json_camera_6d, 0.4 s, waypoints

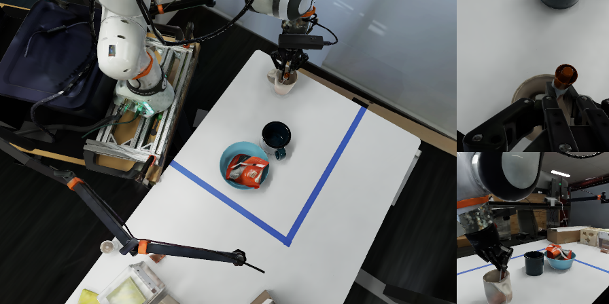R 208 -280 997, -3 70 71, -100 -5 1, 16. Camera 997, 0 -29 -96
{"arm": {"position": [0.208, -0.280, 0.997], "rotation": [-0.041, 0.710, -0.703, -0.999, -0.052, 0.005], "gripper": 0.016}}

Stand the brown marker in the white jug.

{"arm": {"position": [0.219, -0.278, 1.027], "rotation": [-0.059, 0.712, -0.699, -0.998, -0.064, 0.018], "gripper": 0.031}}
